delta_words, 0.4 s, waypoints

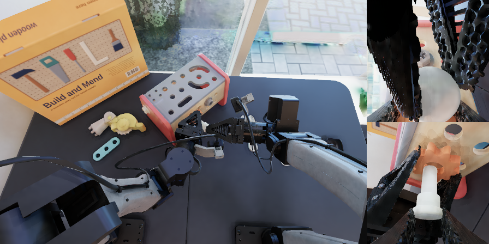R 66 490 184, -96 22 17, 26 92 28, 25. L 27 497 220, 33 16 93, 4 98 -19, 47. Camera 614, -2 92 39, 100 3 0

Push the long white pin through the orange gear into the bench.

R right 0 close 25 L left 4 down 2 tipaway 0 close 44
